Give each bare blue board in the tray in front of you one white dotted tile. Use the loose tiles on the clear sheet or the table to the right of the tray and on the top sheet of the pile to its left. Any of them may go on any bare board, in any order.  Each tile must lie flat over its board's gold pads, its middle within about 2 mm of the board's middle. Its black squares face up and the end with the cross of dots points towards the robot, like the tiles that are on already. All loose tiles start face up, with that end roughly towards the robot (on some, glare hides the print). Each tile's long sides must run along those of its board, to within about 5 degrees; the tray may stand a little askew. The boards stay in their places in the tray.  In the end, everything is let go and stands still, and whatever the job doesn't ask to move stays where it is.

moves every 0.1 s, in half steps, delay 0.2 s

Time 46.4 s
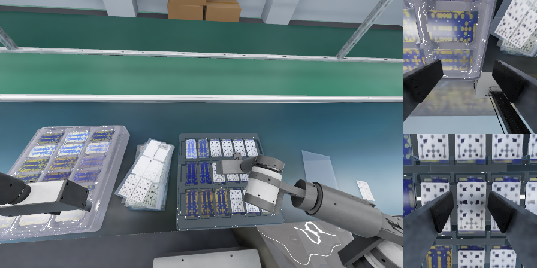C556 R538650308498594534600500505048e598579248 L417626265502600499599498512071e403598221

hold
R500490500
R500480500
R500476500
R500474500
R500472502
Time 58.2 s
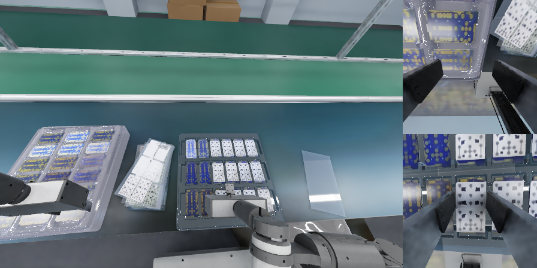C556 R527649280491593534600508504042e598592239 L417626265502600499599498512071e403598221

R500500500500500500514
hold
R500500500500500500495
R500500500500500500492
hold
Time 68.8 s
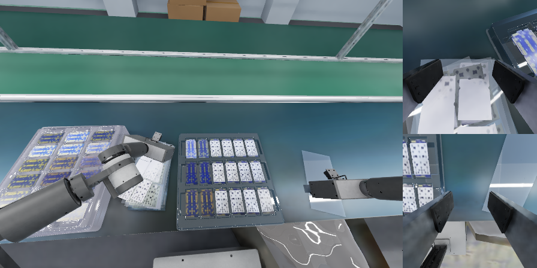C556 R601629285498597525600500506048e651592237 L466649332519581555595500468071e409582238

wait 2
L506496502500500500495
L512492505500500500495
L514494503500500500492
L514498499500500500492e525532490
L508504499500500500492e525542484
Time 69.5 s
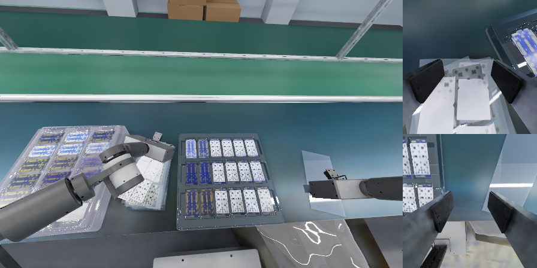C556 R601629285498597525600500506048e651592237 L467649332518582554595500468063e410583237

L504510496500500498492
L504510496500500500495
L502506498
L502502498500500500492e515522489
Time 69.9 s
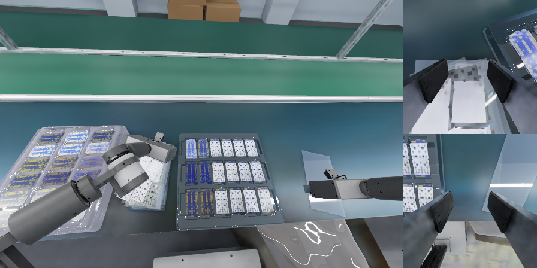C556 R601629285498597525600500506048e651592237 L468649332518582555595500469054e413587236

L500500500500502500495e515520489
L500502498500500500492
L502500500500500500495
L502500500500500500492
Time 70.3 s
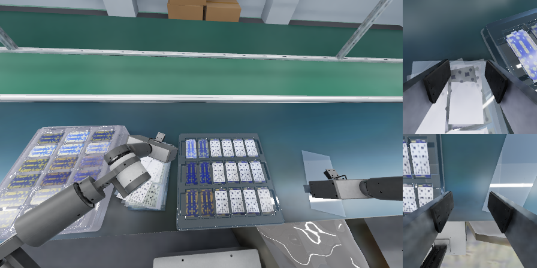C556 R601629285499597525600500506048e651592237 L469649332519581555595500468044e415589234

L500500500500500500492
L498500500500500500493
L500500500500500500495
L500500500500500500495
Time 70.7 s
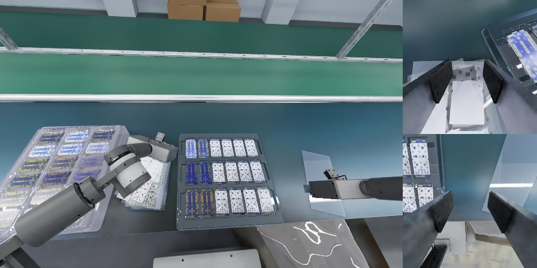C556 R601629285499597525600500506048e651592237 L469649332518581555595500468042e415589234

L500488500500500500506
L500476500
L500472500
L500482502e508506497
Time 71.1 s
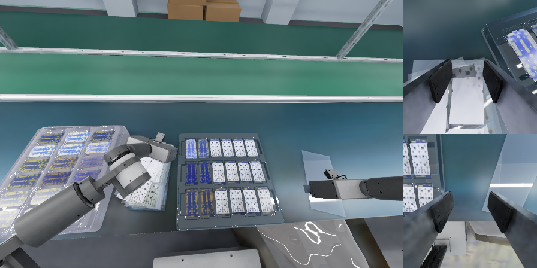C556 R601629285499597525600500506048e651592237 L469649331518582554595500468043e415590234

L500494502e510510495
hold
hold
hold
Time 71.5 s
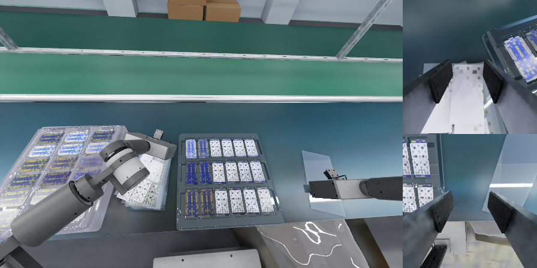C556 R601629285499597525600500506048e651592237 L468645332518582555595500469043e416590234

hold
hold
L506500502500498500500e506498502
L524502508498490496500e523494510
L543502515497480492500e545488517
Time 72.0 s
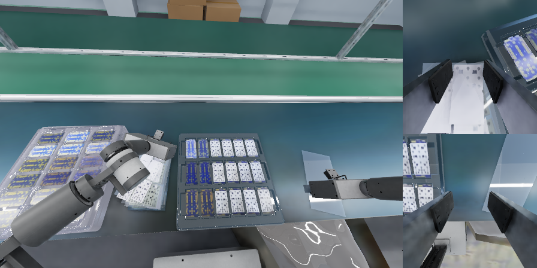C556 R601629285499597525600500506048e651592237 L469645332518582555595500469043e418589235

L559500520497474490500e563482521
L571494521499472488500e571476521
L575488519501470488500e575470519
L571484517501470488500e575468515
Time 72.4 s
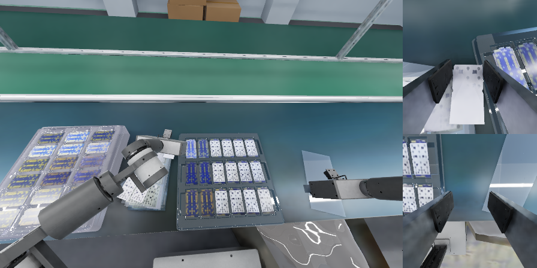C556 R601629285499597525600500506048e651592237 L481647335514582555599491488043e428586238

L567476515503476490500e567470511
L549478512503482492500e552474506
L530486506502490496500e528486502
L514494501e510496501
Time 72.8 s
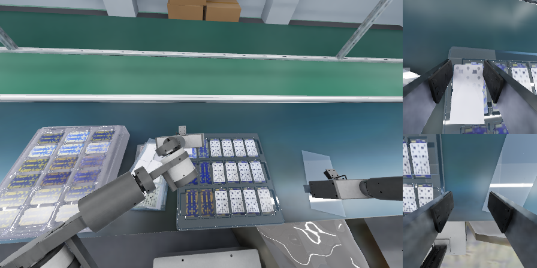C556 R601629285499597525600500506048e651592237 L495642338509580559598483508043e442580241

hold
hold
hold
hold
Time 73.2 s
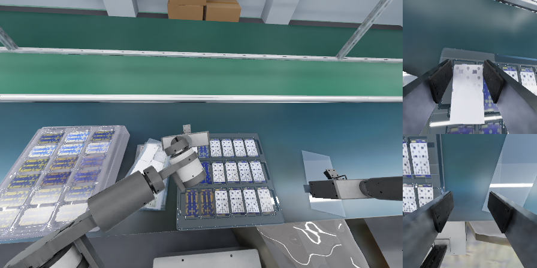C556 R601629285499597525600500506048e651592237 L496642338509580559598483509043e445579241

L498514500e496506498
L492542499e498512494
L492546497e498514494
L496522498e498508496
L498504498
hold
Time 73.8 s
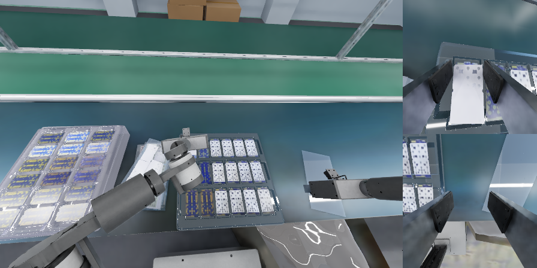C556 R601629285499597525600500506048e651592237 L495648338509580560598483509043e445580241

hold
hold
hold
L500500500500500500514
hold
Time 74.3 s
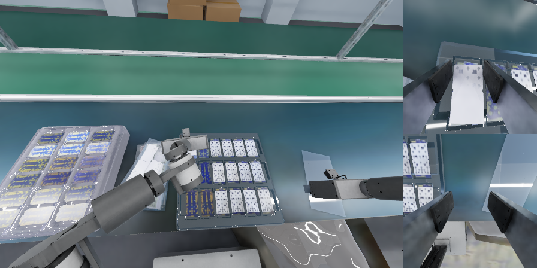C556 R601629285499597525600500506048e651592237 L495648339509580560598483508047e445580240

L500502500500500500495
L500500500500500500492
hold
hold
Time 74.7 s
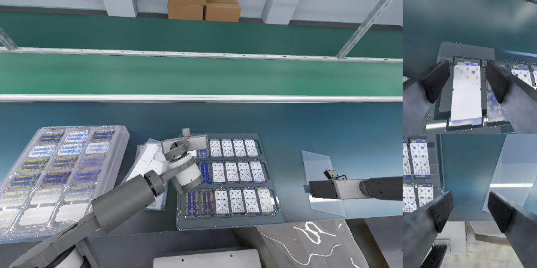C556 R601629285499597525600500506048e651592237 L495648338509580560598483508049e445580240

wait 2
L500490500
L500480500
L500476500500500500505
L500474500500500500505
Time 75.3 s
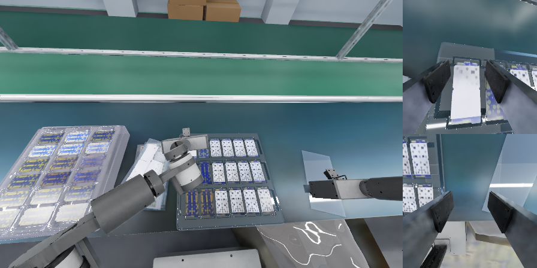C556 R601629285499597525600500506048e651592237 L495647338509580560598483508049e445580241

L500482502e506506494
L500494502e509510493
hold
hold
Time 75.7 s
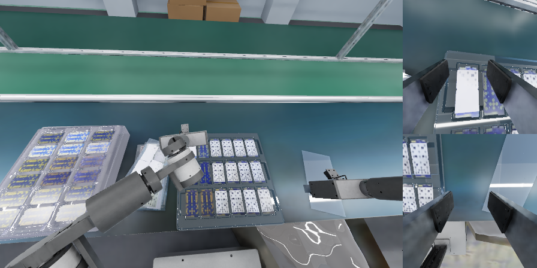C556 R601629285499597525600500506048e651592237 L494642339508579560598483509053e444580241

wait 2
L492502497498502502500e496500502
L476506498496506506500e482500505
L452512497493510510500e467496508
L432518491489516513500e451496509
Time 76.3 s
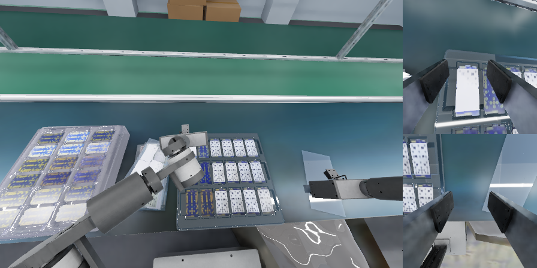C556 R601629285499597525600500506048e651592237 L494643338509581558599485506053e442580241

L417516490487520515500e439490510
L413512484485524513500e433486509
L411510478483526513500e429484507
L412506474485526511500e429480505
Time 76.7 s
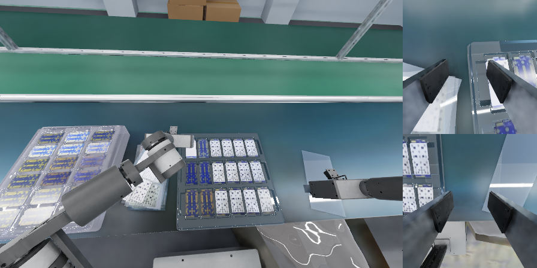C556 R601629285499597525600500506048e651592237 L477647335508587549600496491053e431578242

L418500472485528509500e430480501
L430496471487526507500e440478500
L444494472490522503500e446480496
L460494477492516501500e462484497
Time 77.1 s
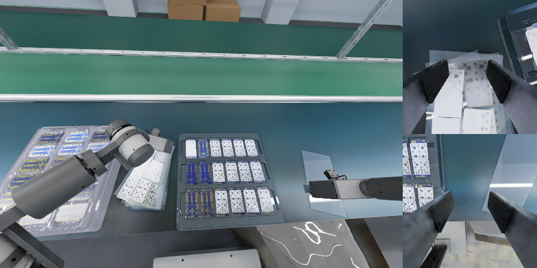C556 R601629285499597525600500506048e651592237 L458647329511593536595501469053e417574243

L475496488496508502500e478490498
L490498495e492496499
hold
hold
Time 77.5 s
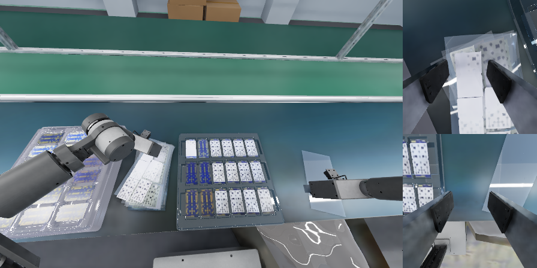C556 R601629285499597525600500506048e651592237 L454647326512594532593501463053e411572242

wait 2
L500510500e500502500
L500526496e500506498
L502528494e498508498
L500514498e500504498
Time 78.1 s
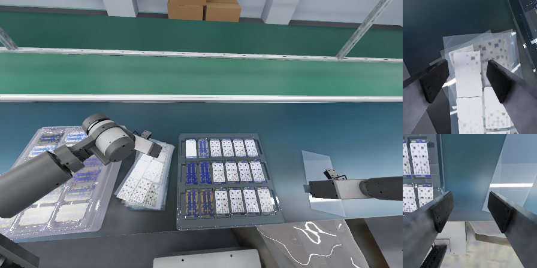C556 R601629285499597525600500506048e651592237 L454648326512594533593501462053e411572242

hold
hold
hold
hold
